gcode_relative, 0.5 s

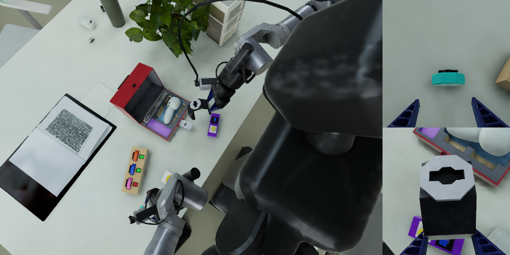R 274 -112 126, 24 49 -84, 65 -72 -24, 48. L 241 362 63, 31 56 -77, 87 -50 -1, 60. Camera 154 190 918, 15 -22 -96, -83 -56 0

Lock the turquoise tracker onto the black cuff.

T1 G91 G1 X0.0 Y0.0 Z0.0 A0.0 B0.0 C0.0 S4.0
T2 G91 G1 X12.3 Y15.0 Z-23.8 A0.0 B-0.4 C-0.5 S60.0
